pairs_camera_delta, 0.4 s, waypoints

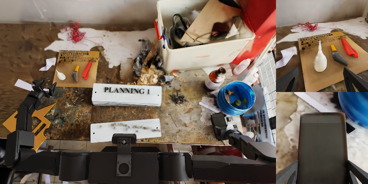R 509 216 1188, -10 -24 97, 99 -13 7, 75. L -548 -64 1211, 35 -74 57, 93 35 -12, 75. Camera 1234, 1 -37 -93

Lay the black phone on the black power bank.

R: position x=-1 y=+5 z=+5 rotation rx=-0.5 ry=+0.0 rz=-0.1 grip=-40 | L: position x=+0 y=+0 z=+0 rotation rx=+0.0 ry=+0.1 rz=-0.1 grip=+1
